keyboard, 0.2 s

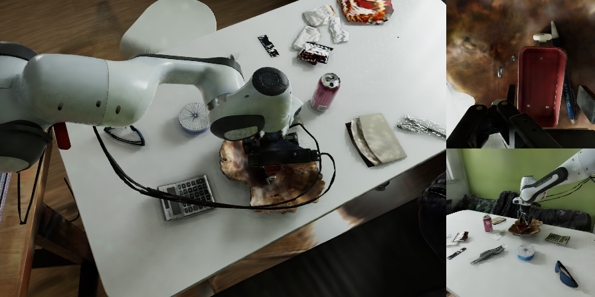R 133 834 401, 12 99 2, -99 13 -3, 70. Camera 897, 0 89 45, 100 0 0

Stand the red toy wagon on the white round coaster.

> d1 f6 x1
